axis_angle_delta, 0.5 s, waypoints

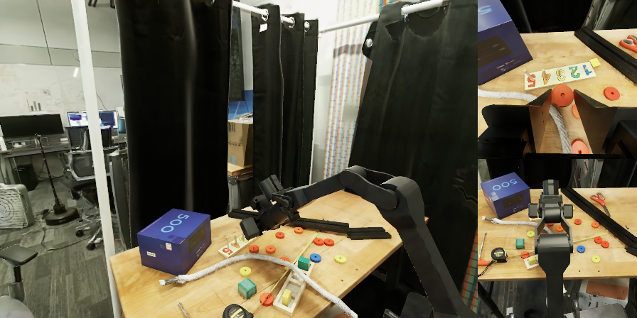R 551 -60 91, 69 -6 -72, -14 -99 -5, 33. Camera 51 474 541, 71 -65 -25, -68 -73 -3

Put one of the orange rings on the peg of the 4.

position: 6.8 3.3 -0.5; rotation: -0.24 0.02 0.97 10.5; gripper: 2.7
